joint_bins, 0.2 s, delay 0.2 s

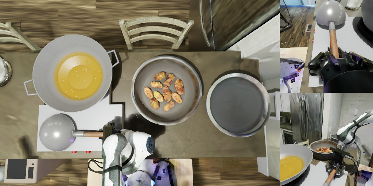R joints -3 -22 12 -165 72 125 48, 324 201 86, 3 74 -67, 100 -5 0, 39. Camera 454 -13 1011, 10 1 -99, -1 -100 -1

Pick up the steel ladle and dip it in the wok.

129 128 128 128 129 129 128 0
